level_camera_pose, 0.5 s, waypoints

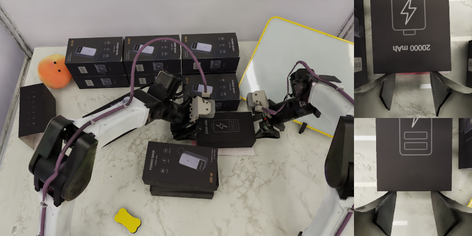R 224 796 384, -74 68 1, -2 -4 100, 51. L 38 799 382, 75 66 0, 0 -1 -100, 51. Camera 850, -2 89 47, 100 2 0
R556699346426568501498496600051 L510700345575566500500499400051

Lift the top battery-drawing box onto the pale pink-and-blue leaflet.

R558702343427568497497501600050 L507703344573568499500499400051
